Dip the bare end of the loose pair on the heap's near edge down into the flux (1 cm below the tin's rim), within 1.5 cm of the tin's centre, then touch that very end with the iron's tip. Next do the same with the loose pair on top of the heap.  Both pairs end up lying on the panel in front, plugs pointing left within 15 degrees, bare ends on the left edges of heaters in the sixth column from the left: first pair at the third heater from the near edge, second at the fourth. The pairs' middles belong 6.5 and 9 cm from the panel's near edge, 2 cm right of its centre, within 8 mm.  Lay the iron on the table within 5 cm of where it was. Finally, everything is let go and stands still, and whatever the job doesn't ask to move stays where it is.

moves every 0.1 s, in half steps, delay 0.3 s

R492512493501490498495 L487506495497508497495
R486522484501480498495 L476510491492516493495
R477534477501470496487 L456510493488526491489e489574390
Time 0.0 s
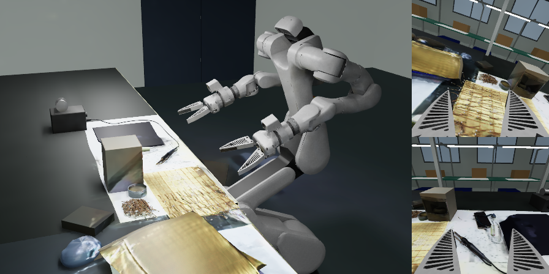C520 R471662757412536468465498594119e631623792 L516664634412535467456471585119e665623704

R470538470503462497490 L446512491486532491492e478580360
R467540469503460497486 L440518489483536488488
R465540468503460497491 L439516491485536488492
R465540468503460497486 L440514489485534488488
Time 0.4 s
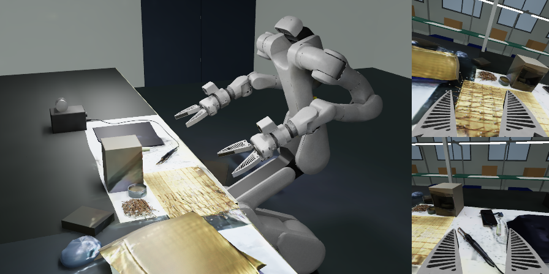C520 R469667754419539455451498587106e623632798 L512667631411539475465479591108e662631691

R464538470503460499491 L442514485483534488492
R465538473503460499486 L442516483483534488488
R463534472503460499491 L445516482484534486492
R461532473503460499486 L447516481484534486488
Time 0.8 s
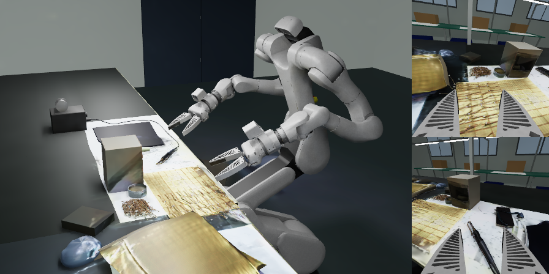C520 R464677748436542436428498570085e603645811 L502672629411545492486491599091e654642664

R462532469503458499491 L447516481483534488492e438450367
R466524477503466499490 L447518481483534488488e436438377
R469514485502474501500 L446514478481534487492
R483504489501486503500 L445512476481534487488
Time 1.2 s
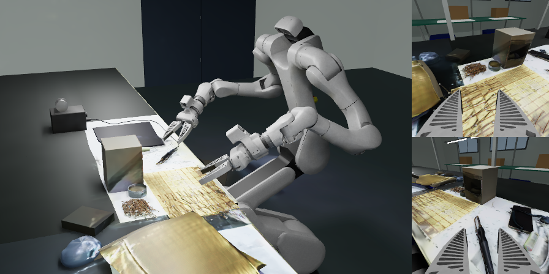C520 R459686742458545421412500547065e581650820 L492676626416554507509502600075e642640638

R489496496 L444510471481534489492
R499496496 L445508465481532489488
R501498496 L443506464481532489492
R501498496 L440500461480532491488
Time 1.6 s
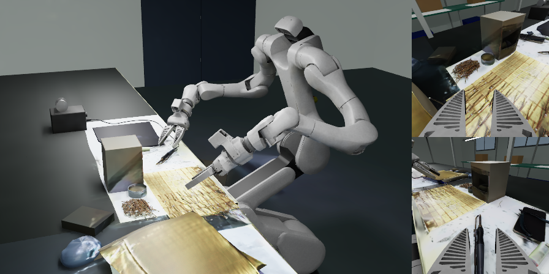C520 R455689740470546417406500534057e566651822 L483682625425563521534509594058e628627617

R501498496 L437494456479530493492
R501498496 L435488455479530493488
L430484458481532493492
Re499494508 L425480460482532496488
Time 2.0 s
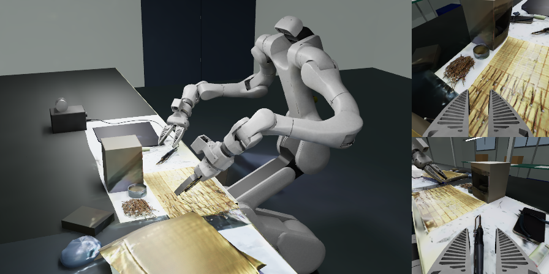C520 R454689740470546417406500534057e565651822 L475689623439573531557513581041e609615605

Re499494508 L428480470484528496492
L447478483490518498500
R502504501 L455482490492516499492e438470501
L465498490492516497492e439466504
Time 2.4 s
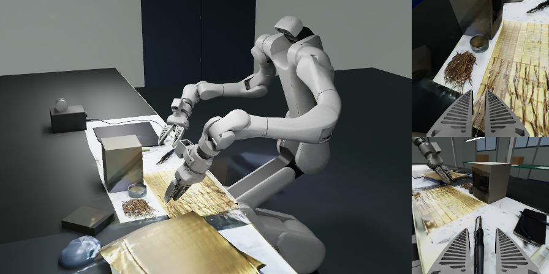C520 R454689739470546416406499533057e565651823 L466693616454582534575516565024e588609602

L463488485492514497500
L467486490494512498500
L476494496496510501500
L482498498496508501496e469474504
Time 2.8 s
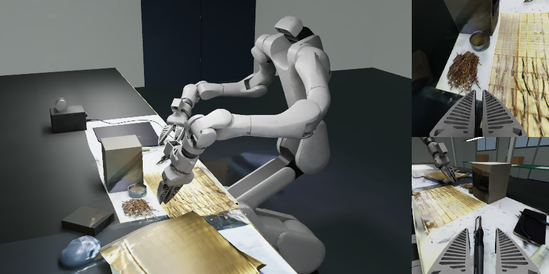C520 R454689739470546416406499533057e565650823 L460694614461586534582516555014e575605603

L488502498496508499500e469470504
L479486488497506501500
L480488491498506499500
L485498501497508497500
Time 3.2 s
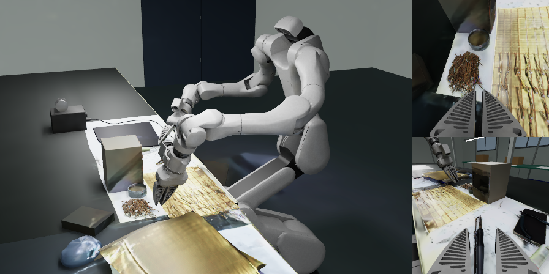C520 R454689739470546416406499533057e565650823 L457695613466588534587516548010e567602605

L487498500496506499500
L491498501e489480502
Le494482498
L494488494
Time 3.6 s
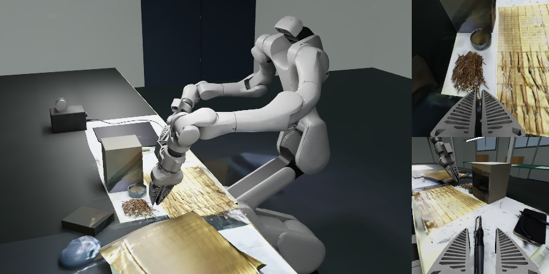C520 R454689739470546416406499533057e565650823 L454694612468588534588515545010e562599606

L495490496
L497496501
hold
hold
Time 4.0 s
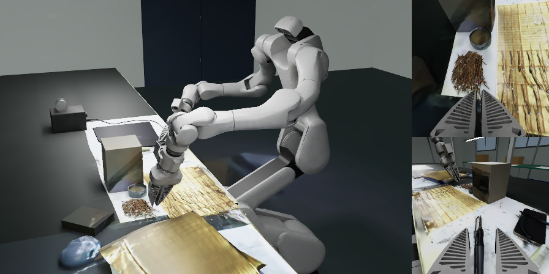C520 R454689739470546416406499533057e565650823 L454694612468589533589515544010e561597606

hold
hold
hold
hold
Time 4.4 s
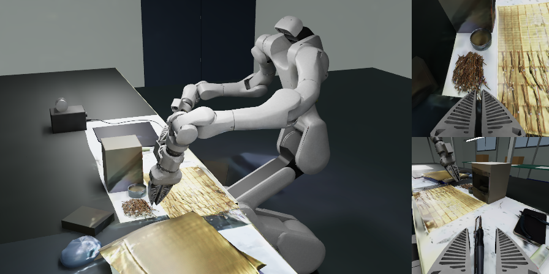C520 R454689739470546416406499533057e565650823 L454694612468589533589515544010e561597606

R501516492 L491510514
R500532483 L484522526
R497540484 L482530532
R493534485 L486534527
R493524491 L493532514e482498508
R492516497 L497530503e485492507
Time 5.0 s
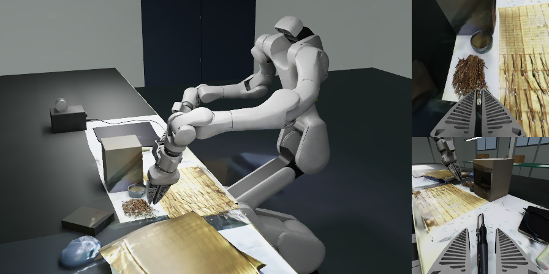C520 R456694737471546416406500533057e565651822 L451695615467588534589516543010e559597607

R492512499 L491508495
R494514500 L493504495
R494506500 L497506501
R494500500 L499504502
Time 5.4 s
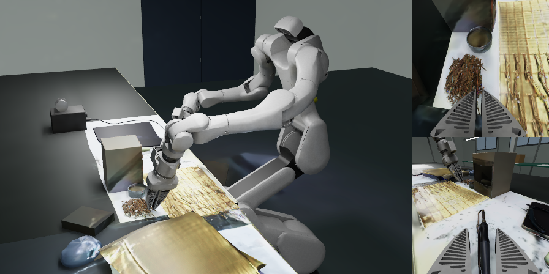C520 R456699736471546416406500533057e565652820 L450702618468589533589515544010e556598609

R494498500500500500460 L499502504500500500490
R496498501500500500460 L499502504500500500490
R496498501500500500462
R498500499500500500478
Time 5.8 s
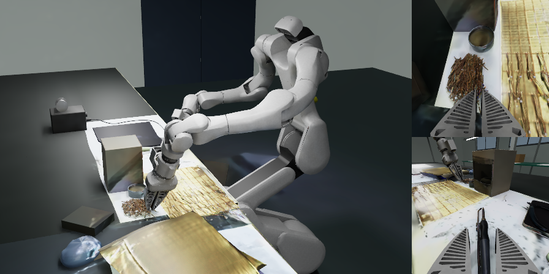C520 R455700735471546416406500533048e565653820 L449702617468589533589516544006e556598609

R498500499500500500479
R499500502500500500479
R500480500 L501488503
R500460500 L502474505
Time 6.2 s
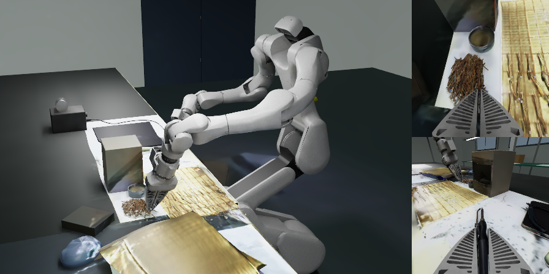C520 R455700735470546416406500533022e565653819 L449702617468589533589516544003e556598609

R499448502 L497462509
R503452503 L486454516e497468497
R504472501 L488468510e494474498
R504492501 L489480494
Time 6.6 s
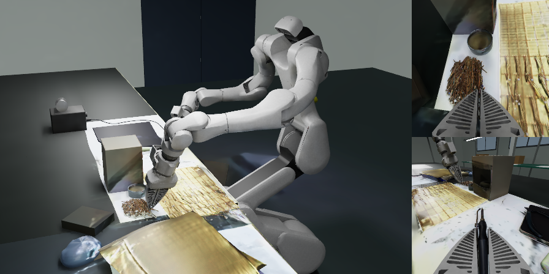C520 R454695735470546416406499533022e564652820 L449700619468589533589516543003e556597608

R503500503 L496492492
R503498503 L499496496
L499496496
L499496496
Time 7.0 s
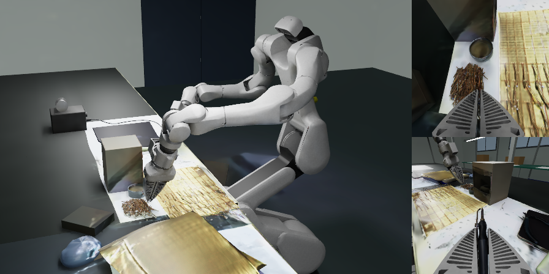C520 R454690735470546416406499533022e564651822 L448696622468589533589515543003e555594608

L499496496
L499496497
hold
hold
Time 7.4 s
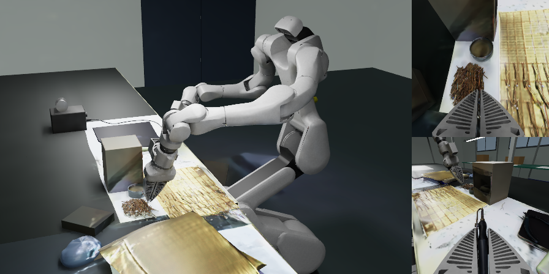C520 R454690735470546416406500533022e564651822 L448695621468589533589516543003e556594608

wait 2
L495496513492498497498
L492490527484496492498
L485484541472496488498
L478476554466494488498
L475468563466494488498
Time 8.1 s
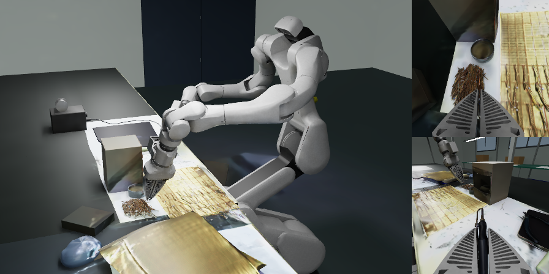C520 R455690735470546416406500533022e565651822 L448694622469590530588515545003e554593609

L475466563466496488498e411444574
L472470560468496488498e410438591
L466462552471496492498
L476472538481498495498
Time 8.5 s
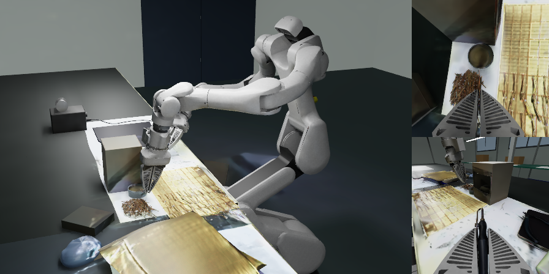C520 R455690735470546416406500533022e565651822 L446692631478597508588516546002e544588616

L484498522488500498498
L492516505494500500498
L495522502494500500498e487490525
L498520499e487486523
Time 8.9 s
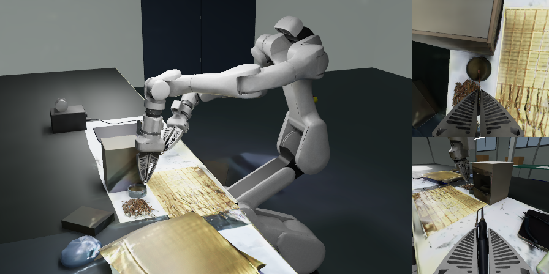C520 R455690735470546416406500533022e565651822 L442688640484598492588517545002e531580631

L491504501
L494506498
L500514500
L502516501
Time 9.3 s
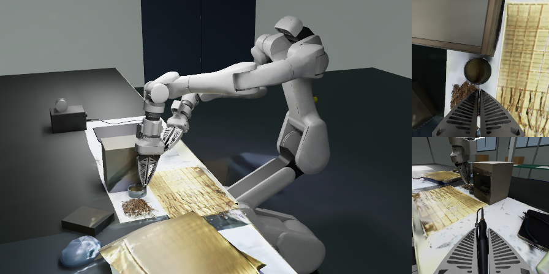C520 R455690735470546416406500533022e565651822 L442692641485598489587518545002e528579635

L502516501e494494511
L502516501e494494511
L493504502
L495504502
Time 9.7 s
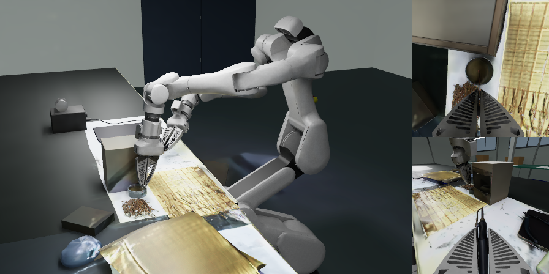C520 R455690735470546416406500533022e565651822 L442693640485598489587519545003e528579636

L499504502
hold
hold
L499504502
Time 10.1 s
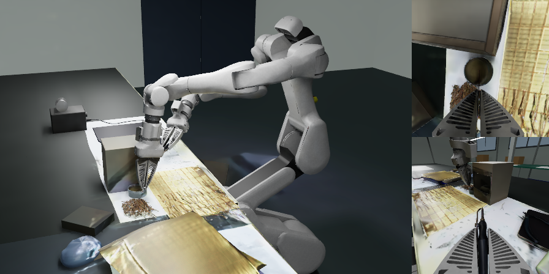C520 R455690735470546416406500533022e565651822 L441694640485598489587519545002e527578637

hold
hold
hold
hold
hold
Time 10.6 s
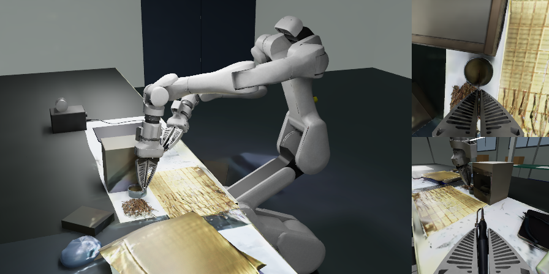C520 R455690735470546416406500533022e565651822 L441695640485598489587519545002e527578637

L500504500
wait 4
L502474501
L502448501
L526450510506500500498
L553466519511502498498
L552480515510502497498
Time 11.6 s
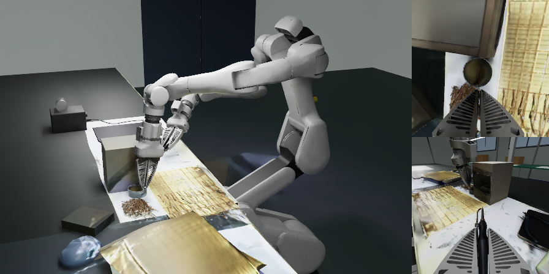C520 R455690735470546416406500533022e565651822 L442693641485598489588519544002e528578636

R512500490504498499490 L553490513509502499498
R526498480507496498490 L561500520511502498498e542486449
R532500476507496498490 L567506520513504498498e544490450
R544502467509494499490 L564502517511504500498
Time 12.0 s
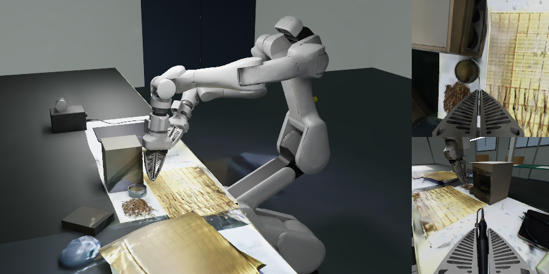C520 R455690735471546416406500533022e565651822 L450688646486599495589515543002e533574628

R555502458513492498490 L565502519511504498498
R558500457514492497490 L567504520513502498498
R558500457514492497490 L569506521513502498498
R558500457514492497490 L573508522512504496498
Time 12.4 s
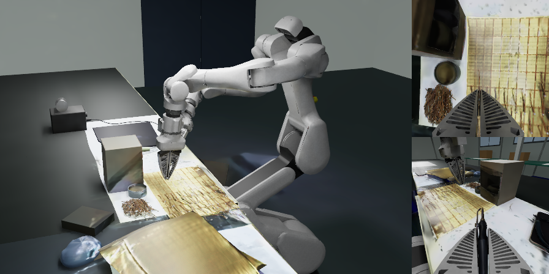C520 R462688729474550418405499530022e566650824 L463689651488599505591509540002e542573619

R557498459513490498490 L571510521512504496498
R555498458513490498490 L563512521511504498498
R552494455513492498490 L558514521511504498498
R547492458513492500490 L555514520509502499498
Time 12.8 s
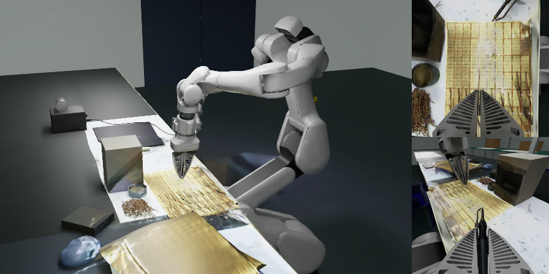C520 R474688721480558421403500524022e566648826 L477690657490598514592504538002e551575611

R545490457513492500490 L545522516
R542492460511492500490 L536530511503500499498
R534490465508494501490 L530530505
R519490477506496502490 L520518503
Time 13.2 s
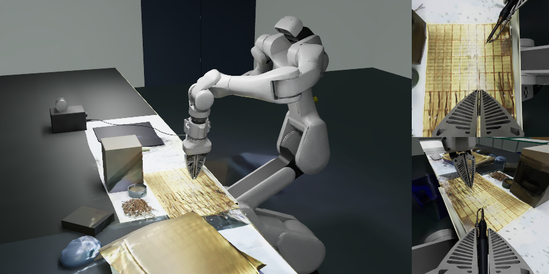C520 R486688712487566426402501518022e561648826 L487693662491597521594501535002e558578606

R510500478504496501490 L516516504
R506510477 L515516501
R503510480502498501490 L515516501
R498506487 L511512500
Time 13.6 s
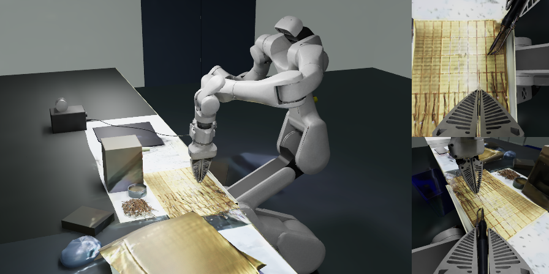C520 R493688707490570429401500514022e555649824 L492698664491597522594500535002e560580605

R493506491 L508508496
R492510493 L506506496
R492512493e489496502 L503506497
R491508490e486496503 L501506496
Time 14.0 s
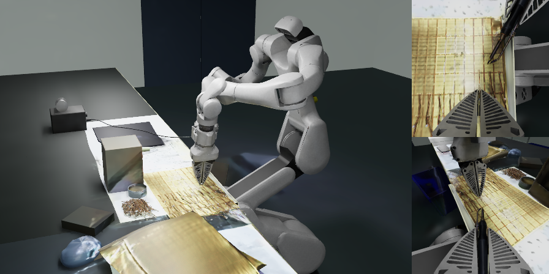C520 R496690703492571430401501512022e553650822 L493701664491597522594500535002e561582604

R495506490 L501504496
R495506490 L501504496
R495504490 L499502496
R494500494 L499502496
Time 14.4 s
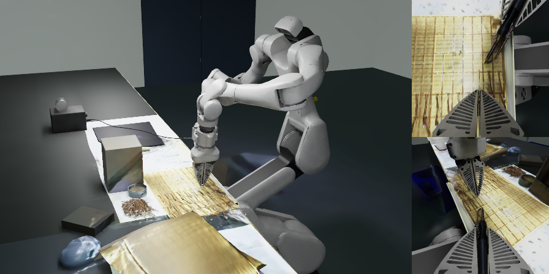C520 R495692703491571430401501513022e552650823 L494702664492597522594500535002e561582604

R493496495 L499500496
R493496495 L499500496
R493496495
R495498496
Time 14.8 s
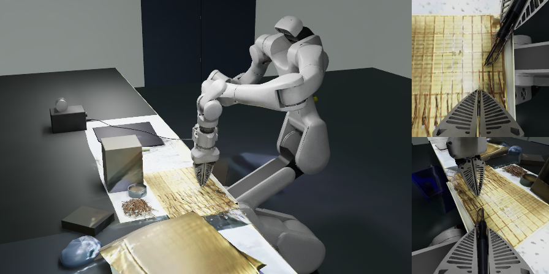C520 R495693702492571430401501513022e552650822 L494702664492597522594500535002e561583604

R497498497
hold
hold
hold
hold
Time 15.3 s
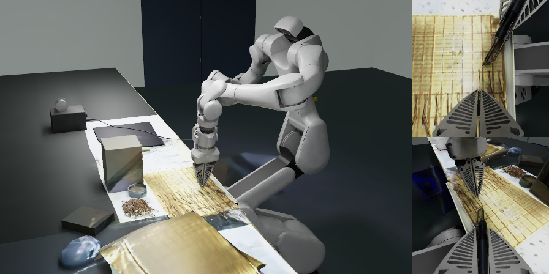C520 R494693701491571430401500513022e552650822 L494702664492597522594500535002e561583604

R498502495
R495502490
R493500489
R493500495
R496504499
R498508499
R500510500
